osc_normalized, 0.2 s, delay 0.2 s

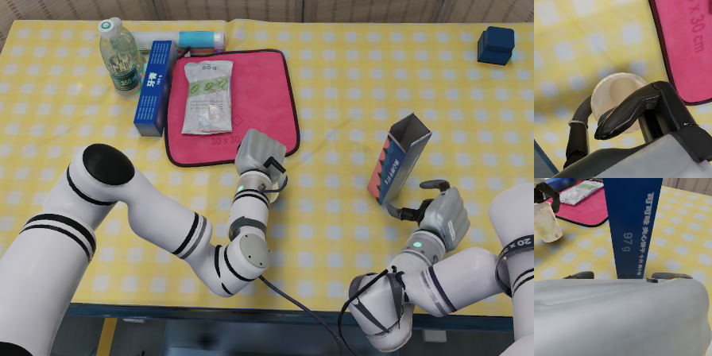R 364 -228 92, 69 52 -51, 58 -81 -4, 73, tips -17 84 133, -25 145 137, -30 87 92, -42 91 72, -59 88 68. L 402 48 70, 0 -1 -100, 97 -23 0, 66, tips 8 82 130, 24 137 140, 32 81 94, 39 80 74, 53 87 60. Camera 11 -10 869, 44 5 -90, 5 -100 -3

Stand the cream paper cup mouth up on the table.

[0.020, -0.024, -0.006, -0.016, -0.027, 0.002, -0.35, 0.000, 0.000, 0.000, 0.000, 0.000, 0.000, 0.000, 0.000, 0.000, 0.000, 0.000, 0.000, 0.000, 0.000, 0.000, 0.002, 0.002, -0.014, 0.000, 0.000, 0.000, -0.26, 0.000, 0.000, 0.000, 0.000, 0.000, 0.000, 0.000, 0.000, 0.000, 0.000, 0.000, 0.000, 0.000, 0.000, 0.000]
